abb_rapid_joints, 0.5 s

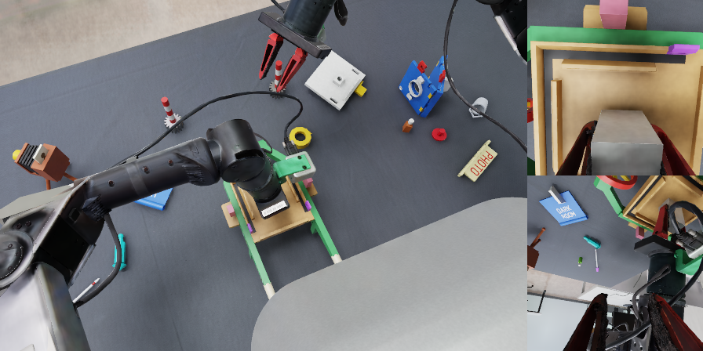R joints 48 156 -110 40 -80 105, 509 -84 315, -25 58 -78, -88 -47 -6, 25. L joints -29 169 -78 13 75 -1, 391 -35 123, -1 -25 -97, -100 2 0, 32. Camera 169 79 783, 37 -16 -91, -40 -92 0
T_ROB_R: MoveAbsJ [48.0,156.3,-110.3,40.1,-79.7,105.2], vmax, fine, tool0;
T_ROB_R: g_MoveTo 25.3;
T_ROB_L: MoveAbsJ [-29.4,168.7,-77.7,13.4,75.4,-0.9], vmax, fine, tool0;
T_ROB_L: g_MoveTo 32.0;

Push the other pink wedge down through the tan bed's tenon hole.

T_ROB_R: g_MoveTo 25.8;
T_ROB_L: MoveAbsJ [-27.1,169.1,-78.6,15.3,75.0,0.3], vmax, fine, tool0;
T_ROB_L: g_MoveTo 0.0;
